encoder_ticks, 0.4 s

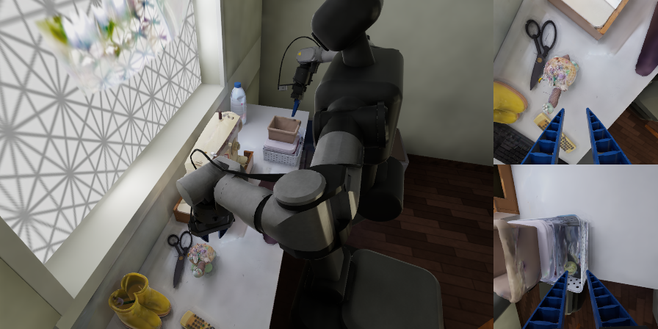R joints -16 -80 26 -59 63 -76 55, 275 -474 126, 5 46 -89, 8 -89 -46, 27. L joints 11 92 -1 -119 -93 -63 -69, 269 386 186, 12 -12 -99, -71 -71 0, 31. Camera -15 796 901, 30 -69 -66, -92 -40 0
1867,1140,2343,1376,2766,1182,2673,27,2169,3096,2037,692,992,1330,1262,31

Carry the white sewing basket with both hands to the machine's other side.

1867,1140,2343,1376,2766,1182,2673,26,2103,2953,1908,653,885,1363,1123,31
